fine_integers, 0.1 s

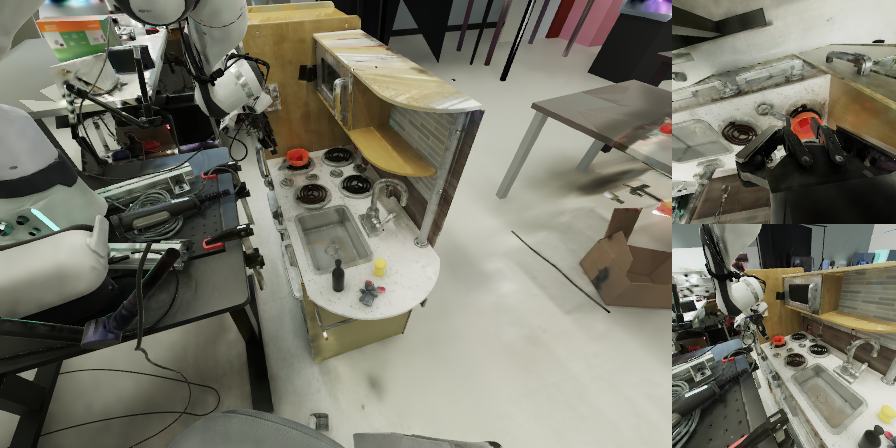R 469 357 108, 30 4 -95, 15 98 9, 40. Camera 431 -603 662, 19 68 -71, 96 -27 0
46937,35721,10764,2359,28302,920,4005

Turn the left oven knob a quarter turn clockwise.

45087,34553,10994,5945,28636,214,4030
